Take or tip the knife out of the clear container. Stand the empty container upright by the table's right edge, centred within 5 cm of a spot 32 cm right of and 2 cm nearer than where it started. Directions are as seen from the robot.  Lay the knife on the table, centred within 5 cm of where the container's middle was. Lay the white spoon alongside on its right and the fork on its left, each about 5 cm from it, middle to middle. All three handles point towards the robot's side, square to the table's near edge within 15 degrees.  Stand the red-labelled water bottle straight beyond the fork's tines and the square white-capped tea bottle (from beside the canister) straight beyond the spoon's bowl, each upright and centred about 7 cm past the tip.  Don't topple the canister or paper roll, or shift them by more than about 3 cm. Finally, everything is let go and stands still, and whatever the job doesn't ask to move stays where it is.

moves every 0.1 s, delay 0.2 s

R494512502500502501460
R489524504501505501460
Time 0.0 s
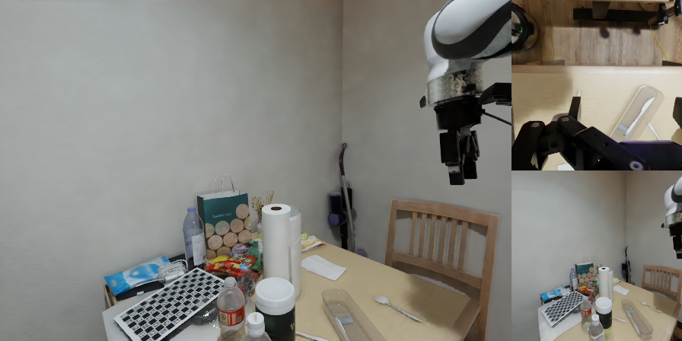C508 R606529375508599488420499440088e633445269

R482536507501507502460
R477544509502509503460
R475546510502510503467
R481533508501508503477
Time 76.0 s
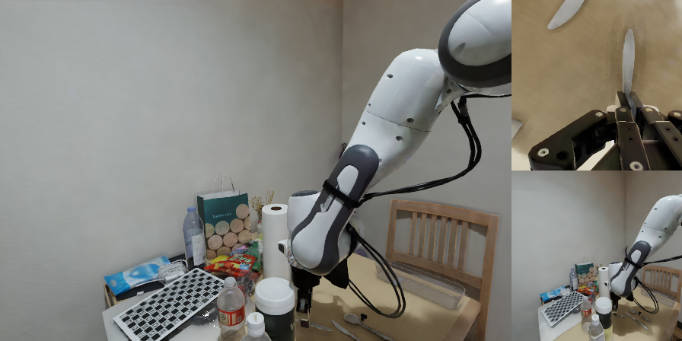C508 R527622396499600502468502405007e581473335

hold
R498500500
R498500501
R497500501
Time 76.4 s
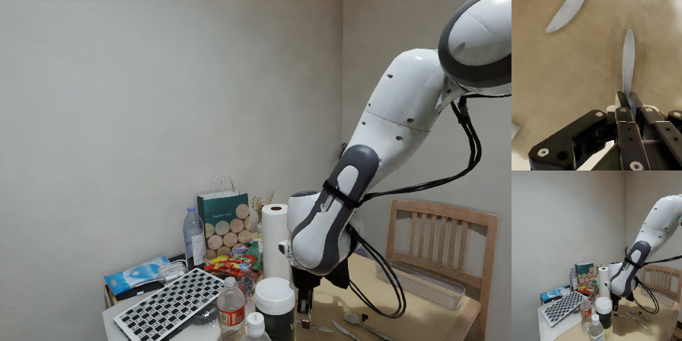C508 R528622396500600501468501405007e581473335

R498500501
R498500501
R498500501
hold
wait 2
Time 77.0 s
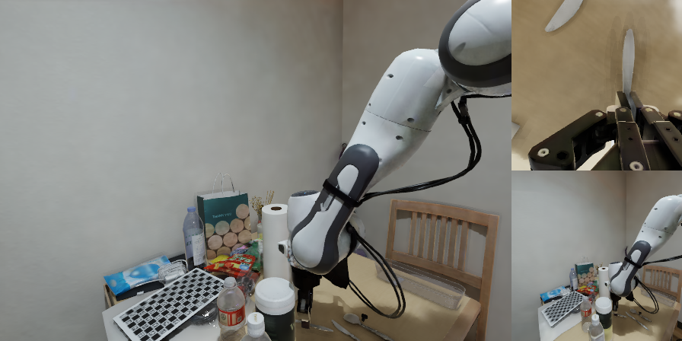C508 R527622396499600501468501405007e581473335

R506501497499504500493
R512501494500509500493
R523501489500516500493
R532500485500521499493
R539498482501525500493
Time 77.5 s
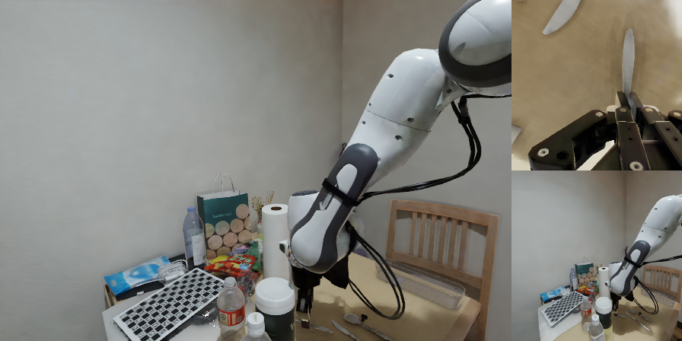C508 R528622395499600500463500407007e581473335

R541495482503526500493
R540494482504525500493
R538493482504524500493
R533496483504521500493
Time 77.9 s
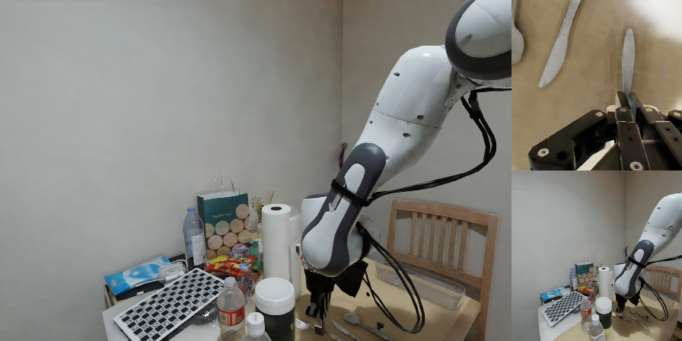C508 R537624391500600497443498418007e583471334

R529498485504519500493
R520499489504513500493
R515503492504510500493
R512505495504508500493
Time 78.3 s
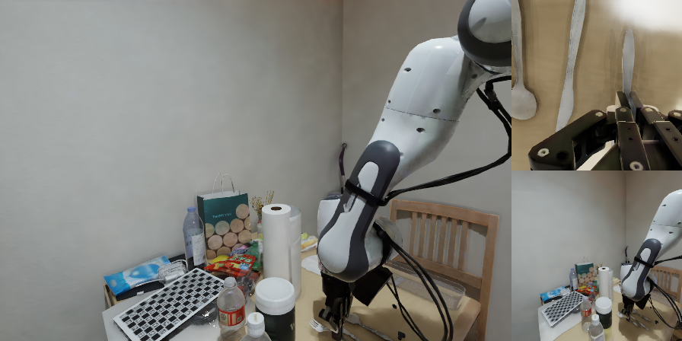C508 R546624387500600498427499432007e585468332

R511507496504507500493
R509507498504505500493
R507508500504503500493
R505510501504502500493
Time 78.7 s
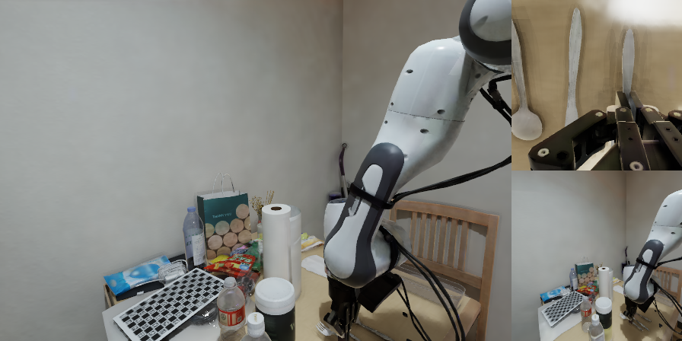C508 R549625385500600498422499437007e585467332

R504512502504502500493
R504513502504502500493
R504513502503502500493
R503510503503501500493
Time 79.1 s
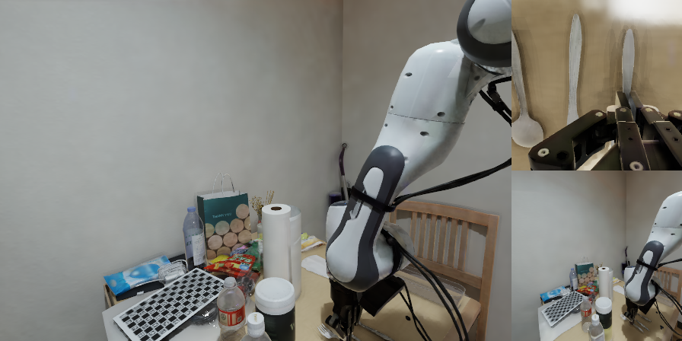C508 R550627384500600498421499438007e585468332

R502507504504501500493
R501505505504501501493
R501504505504501501493
R501504504504501500523
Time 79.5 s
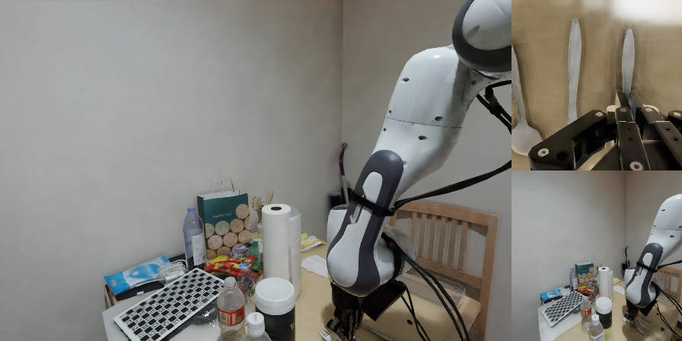C508 R550629384500600498421499439007e584469333

R502504502503501500523
R503503500502500500522
R502502499501500500513
hold
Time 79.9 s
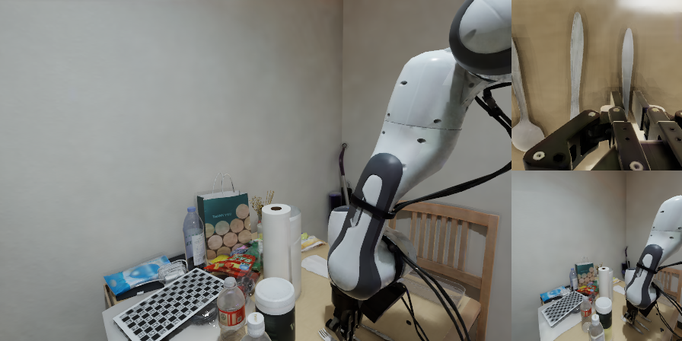C508 R550630385500600500421500439021e583470333

hold
hold
hold
hold
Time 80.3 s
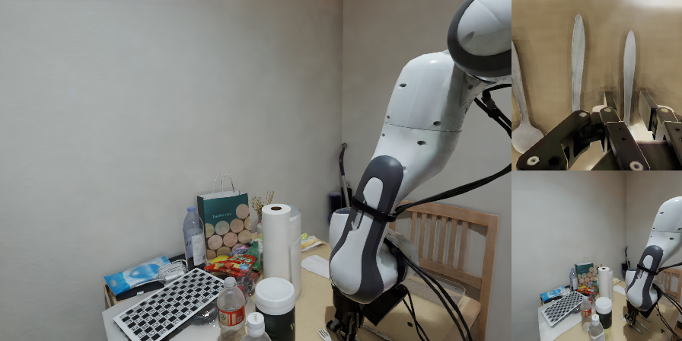C508 R550630385500600501421500439030e583470333

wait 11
R500485500
R499471499
R498450497
R498433493
R496420489
R494415485
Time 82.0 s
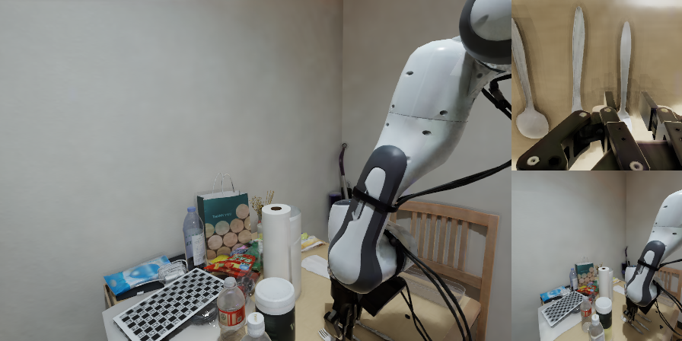C508 R549623386499600502420500439030e585465329

R490416480499500498527
R487419477499500498527
R481426472499500497525
R475432470499500497514
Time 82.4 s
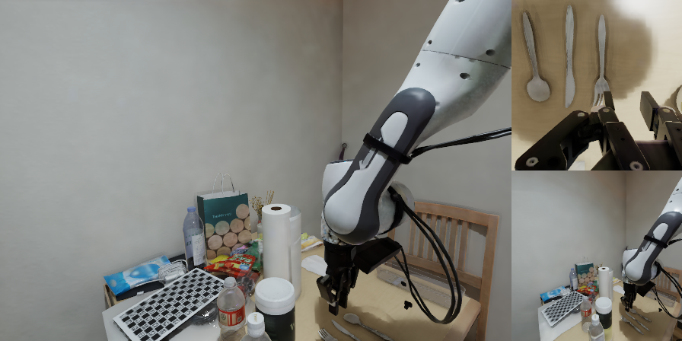C508 R544599384498600502420499440037e594453315

R467442466500500497505
R460449465
R459462468
R461473473500500497500
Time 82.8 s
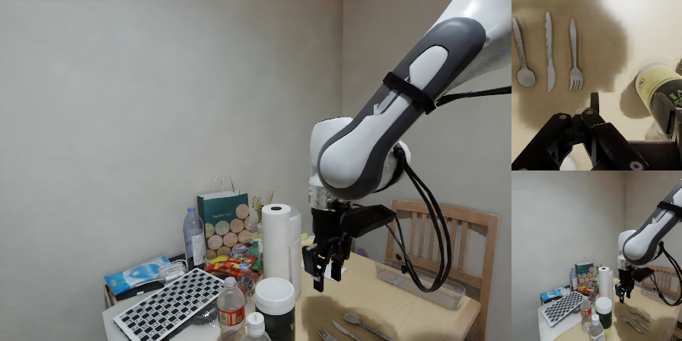C508 R534579374497600501420499441057e601447303

R464481478500500497500
R475489488500500496500
R474491488500500496500
R471491487500500496500
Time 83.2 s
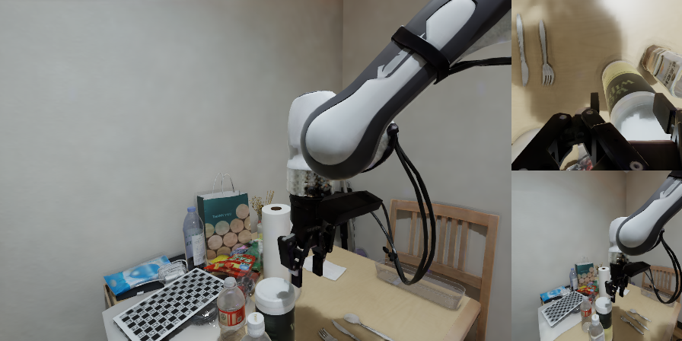C508 R521570364497600501419498441057e603445297

R470492486500500496500
R468493486500500496500
R470495488500500496500
R473497492500500496500
